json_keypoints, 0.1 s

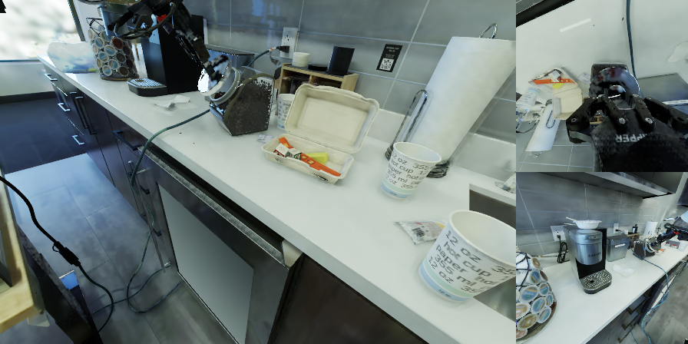R 603 -136 196, 54 -14 -83, 26 97 1, 41. Camera 213 -678 300, 64 52 -56, 67 -73 9
{"arm": {"points": [537.8, -118.9, 295.5, 595.0, -165.2, 195.9, 610.7, -105.8, 196.3]}}

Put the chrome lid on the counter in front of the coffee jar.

{"arm": {"points": [527.4, -116.9, 298.4, 589.0, -144.6, 198.7, 594.6, -123.6, 198.7]}}
